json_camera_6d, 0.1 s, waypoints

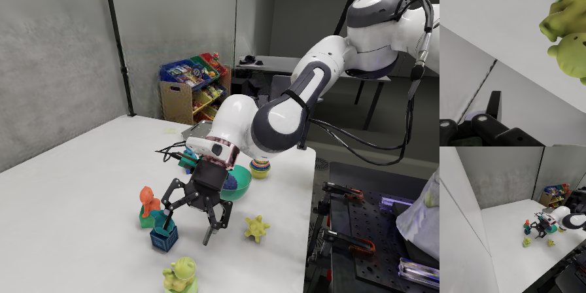R -74 189 464, -37 89 -28, 90 42 15, 87. Camera 571, 0 -86 -50
{"arm": {"position": [-0.074, 0.189, 0.464], "rotation": [-0.247, 0.195, 0.949, 0.897, 0.418, 0.147], "gripper": 0.087}}

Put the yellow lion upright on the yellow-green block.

{"arm": {"position": [-0.063, 0.152, 0.455], "rotation": [-0.241, 0.187, 0.952, 0.906, 0.396, 0.151], "gripper": 0.088}}
